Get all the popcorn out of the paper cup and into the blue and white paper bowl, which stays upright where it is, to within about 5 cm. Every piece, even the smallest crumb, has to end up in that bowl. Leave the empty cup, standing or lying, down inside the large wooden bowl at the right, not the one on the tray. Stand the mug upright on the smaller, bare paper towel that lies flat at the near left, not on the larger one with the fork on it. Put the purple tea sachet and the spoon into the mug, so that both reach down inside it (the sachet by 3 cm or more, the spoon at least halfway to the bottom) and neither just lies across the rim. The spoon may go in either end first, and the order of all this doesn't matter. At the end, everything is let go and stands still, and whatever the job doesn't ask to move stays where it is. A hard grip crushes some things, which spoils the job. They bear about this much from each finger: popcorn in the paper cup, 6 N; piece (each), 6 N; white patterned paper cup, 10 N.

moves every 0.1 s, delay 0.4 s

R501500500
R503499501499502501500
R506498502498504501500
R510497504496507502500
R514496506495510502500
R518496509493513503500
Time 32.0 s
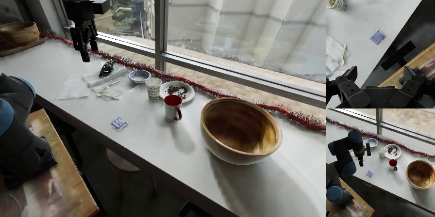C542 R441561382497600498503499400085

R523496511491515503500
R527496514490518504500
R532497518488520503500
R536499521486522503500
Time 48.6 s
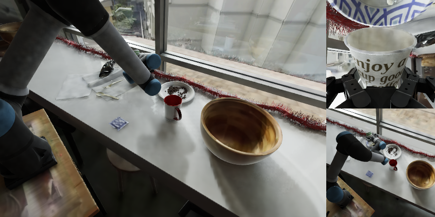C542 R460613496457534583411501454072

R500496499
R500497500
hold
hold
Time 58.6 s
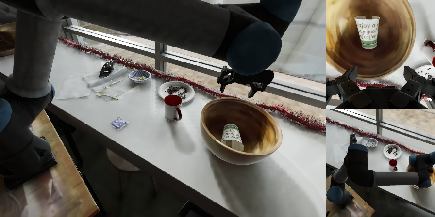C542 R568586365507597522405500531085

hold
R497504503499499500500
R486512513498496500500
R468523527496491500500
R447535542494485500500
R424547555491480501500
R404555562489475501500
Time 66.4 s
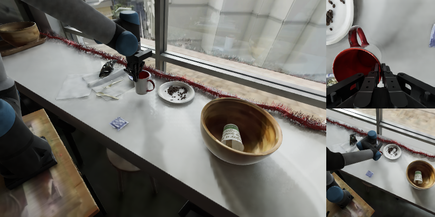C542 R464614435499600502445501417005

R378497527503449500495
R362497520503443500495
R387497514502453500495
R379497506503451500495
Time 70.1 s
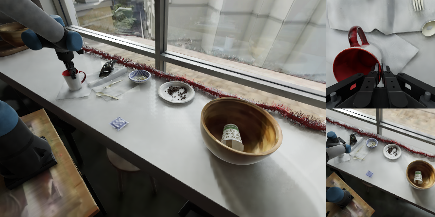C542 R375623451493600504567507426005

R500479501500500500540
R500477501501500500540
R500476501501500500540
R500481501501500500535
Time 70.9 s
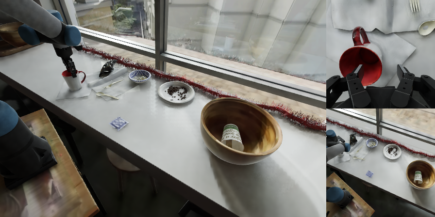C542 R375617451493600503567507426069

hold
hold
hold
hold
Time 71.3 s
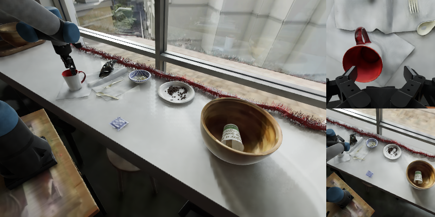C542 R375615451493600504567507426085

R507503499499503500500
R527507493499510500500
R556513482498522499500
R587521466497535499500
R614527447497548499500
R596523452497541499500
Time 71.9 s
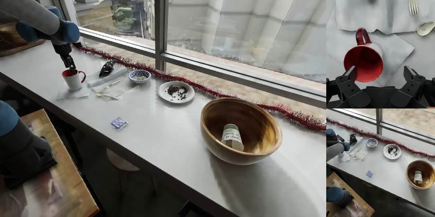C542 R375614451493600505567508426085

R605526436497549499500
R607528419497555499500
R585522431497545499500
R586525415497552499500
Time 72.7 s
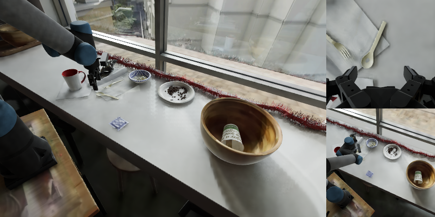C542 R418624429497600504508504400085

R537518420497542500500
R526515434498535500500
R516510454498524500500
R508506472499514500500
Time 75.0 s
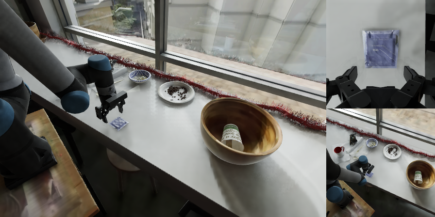C542 R443644390500600500437500422085

hold
hold
hold
hold
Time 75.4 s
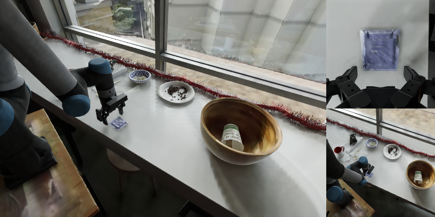C542 R442647390500600500437500422085

R500500500500500500478
R500500500500500500478
R500500500500500500478
hold
R500500500500500500488
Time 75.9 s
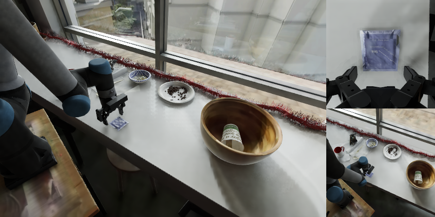C542 R443647390500600500437500422085

hold
hold
hold
hold
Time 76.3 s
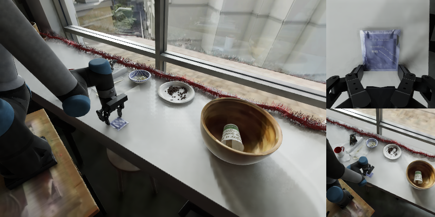C542 R443647390500600500437500422063

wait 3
R500494500
R500489500
R500483500501498504500
R500479501502496507500
R500477501504494512500
R500476501506492516500
R499475501507490519500
R499474501508489521500
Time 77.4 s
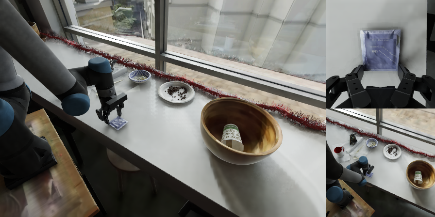C542 R442645390499600500438499422063

R499474501508489522500
R500474501508489522500
R500479501506491517500
R501485501504494511500
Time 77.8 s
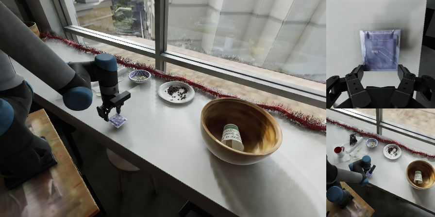C542 R442640390486599503443495418063

R501490501503497506500
R502494501501498502500
R502496501
R502497500
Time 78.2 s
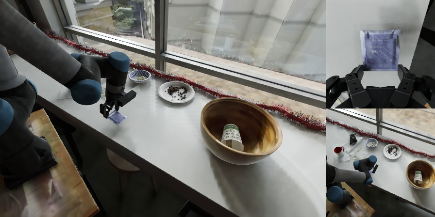C542 R441635390470595507451491413063

R502498500
hold
hold
hold
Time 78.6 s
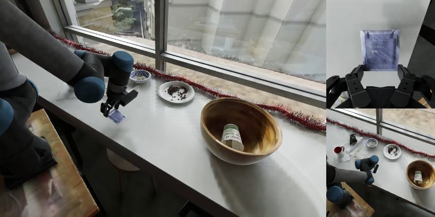C542 R441633390465593508454490412063

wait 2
R497500505501499502500
R489497518503496505500
R476492538507492511500
R460485561510486517500
R441476582514482524500
R422466598516478530500
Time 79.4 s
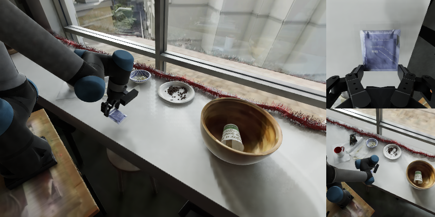C542 R442632390465593507455490411063

R433470580512482525500
R419462585512481528500
R406455588511481531500
R422463570508486525500
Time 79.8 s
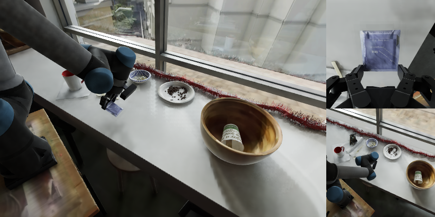C542 R434629403454588510465492407063

R408455575508485528500
R397449575506486530500
R416459559504489524500
R407455560503489525500
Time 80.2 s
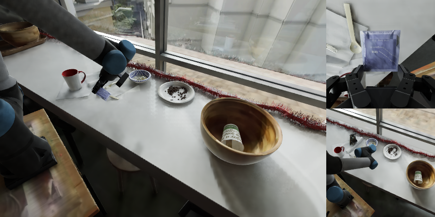C542 R415620424433574510482497402063

R405454556501490525500
R403454553500491524500
R410458546499493521500
R429468535498495516500
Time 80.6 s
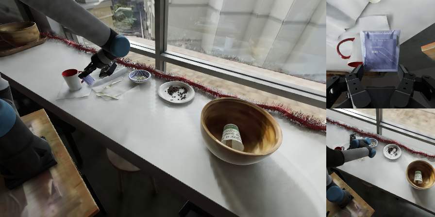C542 R393609442418556505494500400063

R452479523498497511500
R472489513499499507500
R485495507499499504500
R493499504
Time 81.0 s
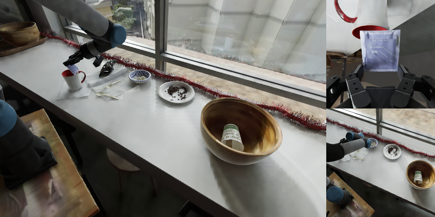C542 R372598454408540498502501400063

R497500502
R498501501
hold
hold
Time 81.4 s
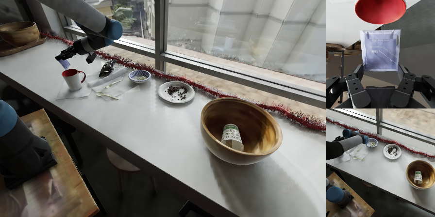C542 R363594458406533496504500400063

hold
hold
hold
hold
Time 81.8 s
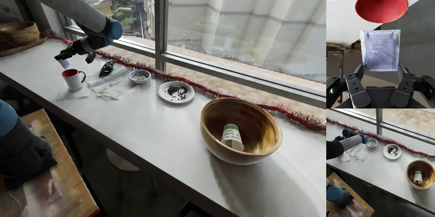C542 R362594459406532496505500400064

R503522501
R506562500
R507582499
R506573498
R504553497
R503531497
R502516498
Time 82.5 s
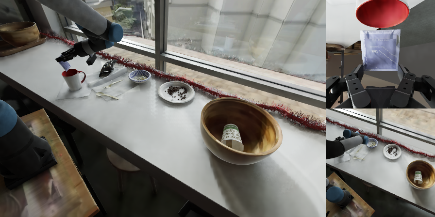C542 R362599459405532496504500400064

R501506498
hold
R500496500
R500494500
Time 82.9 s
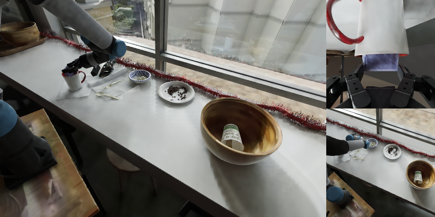C542 R363614459405532496504500400064

R500494501
R500494501
R500495501
R500496501
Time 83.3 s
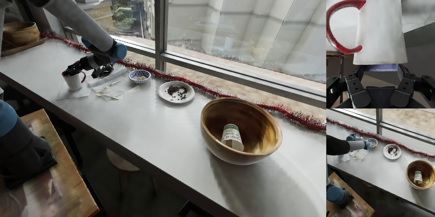C542 R364617458405532496504500400064

R500498501
hold
hold
hold
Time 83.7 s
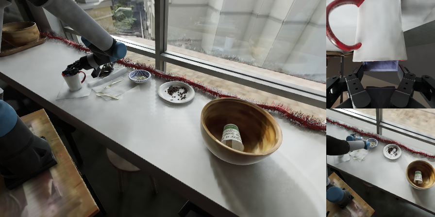C542 R364615458405532496504499400064

hold
R500501500500500500517
R500500500500500500517
R500500500500500500517
R500500500500500500517
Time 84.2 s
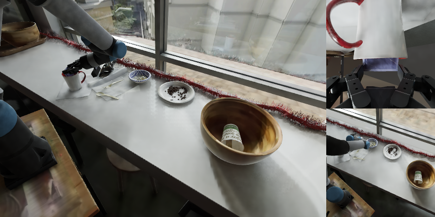C542 R364615458405532496504500400064

R500500500500500500508
hold
hold
R500500500500500500460
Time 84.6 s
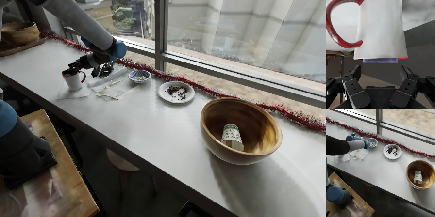C542 R364615458406533496504500400076

R500499500500500500460
R500494500500500500460
R500489500
R500483500499501496460
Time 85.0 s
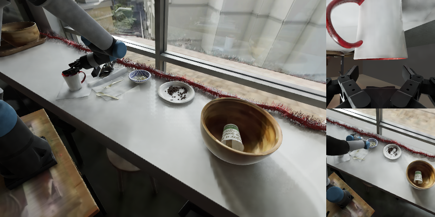C542 R364615458406533496504500400080

R500480500499502492470
R500478500498503486484
R500478499498503482485
R501478499497504479491
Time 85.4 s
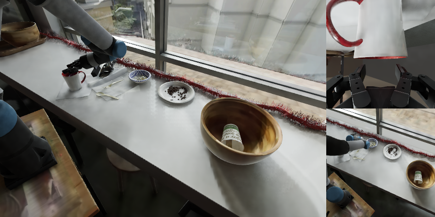C542 R364614458406533496504500400048

R501478499497504477500
R501478499497505476500
R501478499497505476500
R501478499497505475500
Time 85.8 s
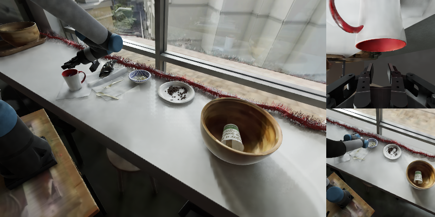C542 R364609459409541497502498400026

R502478499497505475500
R502478499497505475500
R502477499497505475500
R502483499498504481500
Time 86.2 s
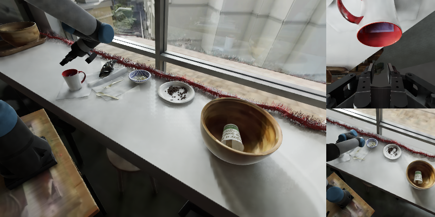C542 R364604459419558499498495400025

R501488499499503487500
R501493499500502493500
R501496499500501496500
hold
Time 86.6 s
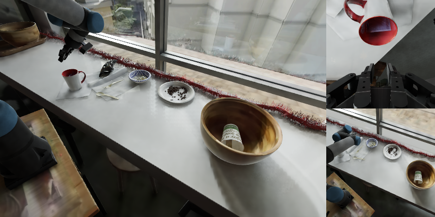C542 R364598459432573500493494400025

hold
hold
hold
hold
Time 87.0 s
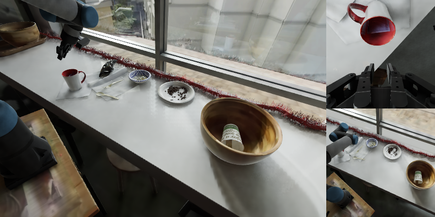C542 R365596459438579501491494401025

hold
hold
R502504499499500499500
R508512496498500495500
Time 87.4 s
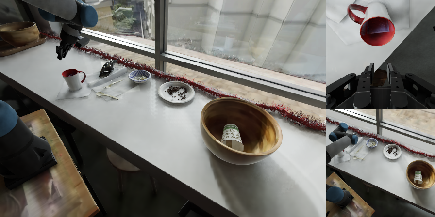C542 R365596459439579501490494401025

R518523490497500488500
R530536485495501480500
R543546480493502471500
R556552476493503464500
R566552475493505459500
R574547474494507456500
R577539475495509455500
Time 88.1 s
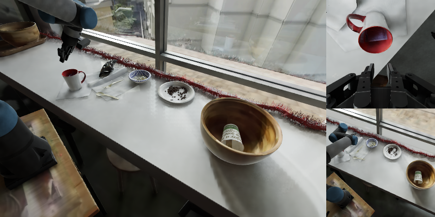C542 R368600456446584499490492401025

R576529477497510457500
R569520480499511460500
R559512483500510466500
R544506487501508475500
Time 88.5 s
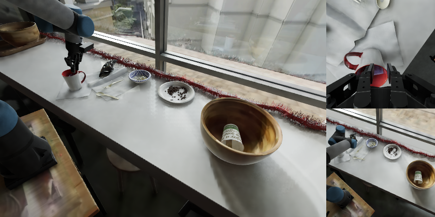C542 R383612450476597495484491402025

R528503492501505484500
R516502495500503491500
R508502498500502495500
R504502499
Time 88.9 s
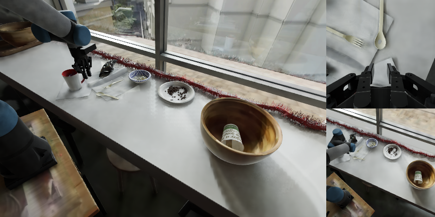C542 R400618445509599494473496404025

R502502499
R501502500
R500502500
hold
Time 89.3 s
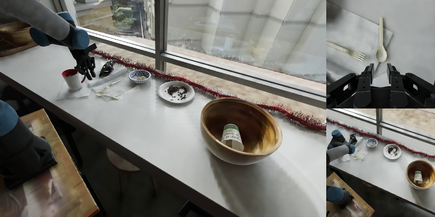C542 R405618444519598494470500405025

hold
hold
hold
hold
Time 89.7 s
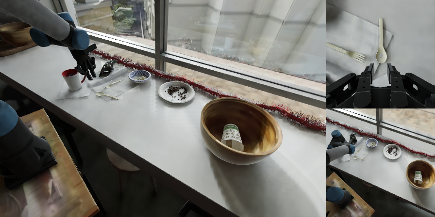C542 R406618444520598494469500405025

hold
R505507500499499498500
R519527498497499491500
R535551494495499483500
R548570487492500476500
R551575481492500473500
R544565479492500476500
R531545483494500482500
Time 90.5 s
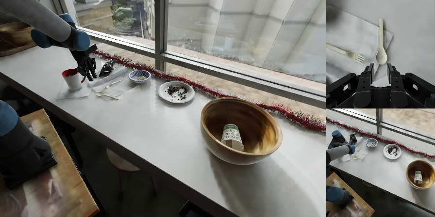C542 R406620444521598493469500405025

R518527488496500489500
R509514492498500494500
R504507495
R502503497
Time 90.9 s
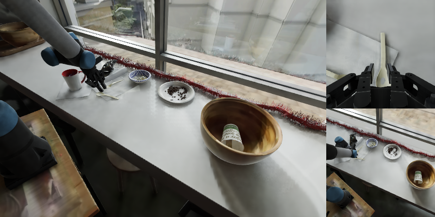C542 R418637440541590487470500405025

R501502498
hold
hold
hold
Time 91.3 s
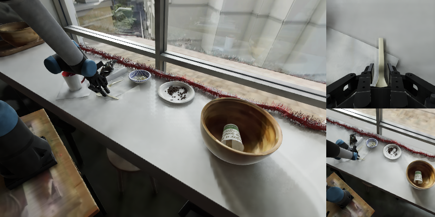C542 R422642438547587485470500405025

hold
hold
hold
hold
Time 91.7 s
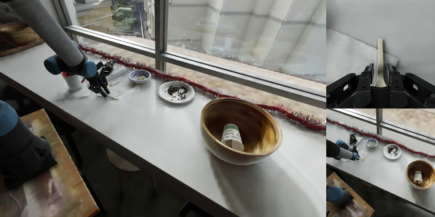C542 R422643438548587485470500405025

hold
hold
hold
hold
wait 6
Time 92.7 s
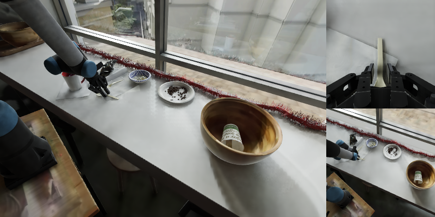C542 R422643438548587485470500405025

hold
hold
hold
hold
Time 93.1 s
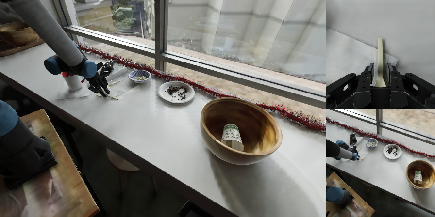C542 R422643438548587485470500405025

R500500500500500500475
R500500500500500500475
R500500500500500500475
hold
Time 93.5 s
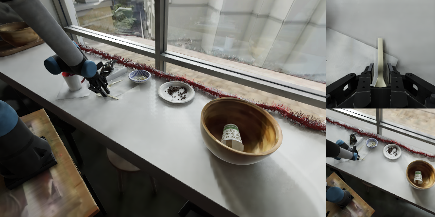C542 R422642438548587485470500405025

R500500500500500500484
R500500500500500500490
R500500500500500500490
R500500500500500500490
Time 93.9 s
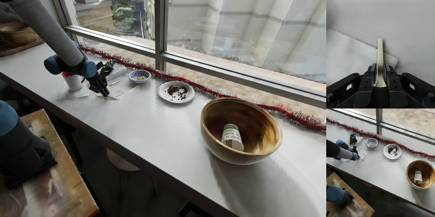C542 R422642438548587485470500405013

hold
hold
hold
hold
